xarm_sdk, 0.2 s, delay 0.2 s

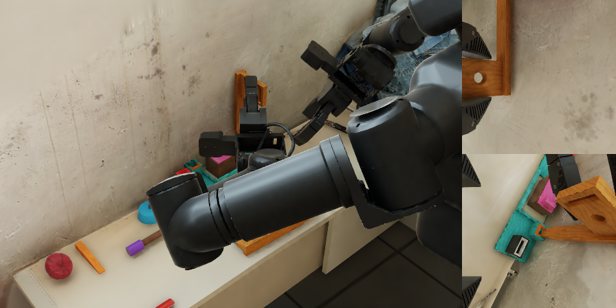R 436 -73 98, 48 29 -83, 50 -86 -1, 108. L 517 4 207, 77 -64 1, -2 0 100, 52. Camera -318 775 904, 60 -51 -61, -65 -76 0
right.set_servo_cartesian([435.6, -72.6, 98.4, -179.6, -34.1, 30.0])
right.set_gripper_position(850)
left.set_servo_cartesian([517.3, 3.7, 206.6, 89.4, -0.6, 50.0])
left.set_gripper_position(409)

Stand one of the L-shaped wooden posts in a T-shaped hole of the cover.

right.set_servo_cartesian([435.6, -72.6, 98.4, -179.7, -34.2, 30.0])
right.set_gripper_position(847)
left.set_servo_cartesian([517.9, 4.3, 192.7, 89.9, -0.1, 50.0])
left.set_gripper_position(255)
